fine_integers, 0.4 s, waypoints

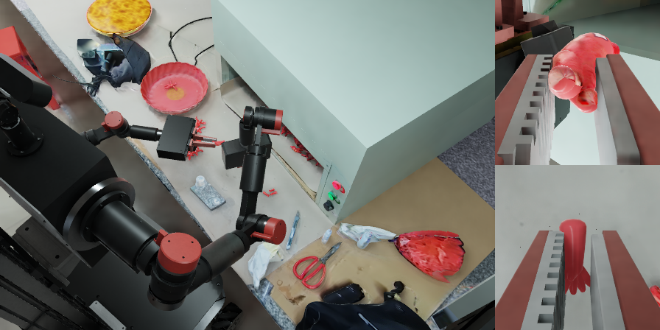R 443 -200 95, 4 6 -100, 82 -58 0, 7. L 429 -77 152, 48 -88 -1, 88 48 0, 12. Camera -122 -639 1248, 43 33 -84, 61 -79 0
44342,-20003,9509,-27592,-14302,-963,701,42877,-7722,15173,8414,14112,-8309,1154

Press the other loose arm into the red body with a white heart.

43084,-16087,13206,-24464,-16774,-3337,179,42883,-7719,15175,8416,14101,-8317,660
